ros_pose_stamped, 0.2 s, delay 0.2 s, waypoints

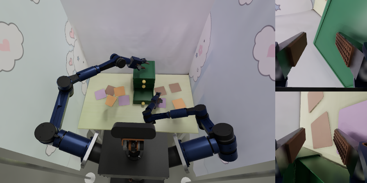R 522 -181 64, 75 -37 -55, -59 -1 -80, 46. L 680 -49 286, 38 -66 -64, -31 56 -76, 46. Camera -187 -29 1282, 52 3 -85, 4 -100 -1
right_pose: {position: {x: 0.5217, y: -0.1808, z: 0.0638}, orientation: {x: -0.562, y: 0.677, z: -0.433, w: 0.193}}
right_gripper: {position: 0.0458}
left_pose: {position: {x: 0.6803, y: -0.0489, z: 0.2857}, orientation: {x: -0.231, y: 0.877, z: -0.407, w: 0.112}}
left_gripper: {position: 0.0459}

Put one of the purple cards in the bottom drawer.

right_pose: {position: {x: 0.5180, y: -0.1890, z: 0.0578}, orientation: {x: -0.465, y: 0.771, z: -0.384, w: 0.205}}
right_gripper: {position: 0.0452}
left_pose: {position: {x: 0.6807, y: -0.0481, z: 0.2857}, orientation: {x: -0.228, y: 0.879, z: -0.406, w: 0.107}}
left_gripper: {position: 0.0453}
